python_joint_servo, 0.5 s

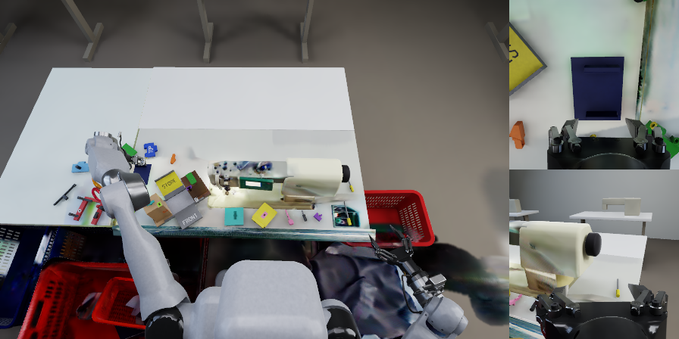R joints -107 68 100 117 37 -24 -66, 294 -447 188, 89 36 -29, 37 -93 -1, 88. L joints 132 65 -5 -45 29 -33 -44, 623 562 43, 26 0 -97, 0 100 0, 70. Camera 59 -20 1171, 43 3 -90, 2 -100 -2
right.servo_j([-1.871, 1.191, 1.742, 2.048, 0.652, -0.417, -1.159])
right.gripper.move(0.088)
left.servo_j([2.309, 1.128, -0.087, -0.783, 0.508, -0.568, -0.776])
left.gripper.move(0.070)

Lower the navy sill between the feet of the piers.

left.servo_j([2.382, 1.125, -0.110, -0.717, 0.483, -0.590, -0.760])
left.gripper.move(0.071)
